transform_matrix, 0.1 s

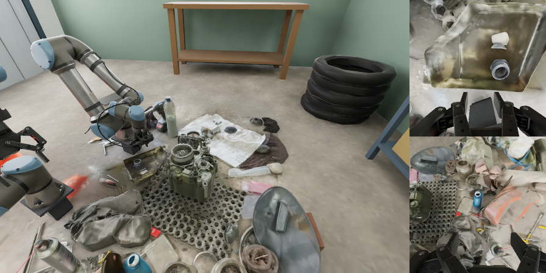R 374 -328 547, 47 1 -88, 0 -100 -1, 87. L 176 213 144, -23 12 -97, -43 -90 -1, 48. Camera 932 -418 926, -35 71 -61, 90 45 0
right matrix: 0.884 -0.004 0.467 0.374 -0.009 -1.000 0.008 -0.328 0.467 -0.011 -0.884 0.547; gripper: 0.087
left matrix: 0.871 -0.433 -0.231 0.176 -0.417 -0.901 0.118 0.213 -0.259 -0.006 -0.966 0.144; gripper: 0.048

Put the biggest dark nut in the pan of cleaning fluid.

left matrix: 0.903 -0.385 -0.188 0.202 -0.376 -0.923 0.085 0.283 -0.206 -0.006 -0.979 0.164; gripper: 0.031
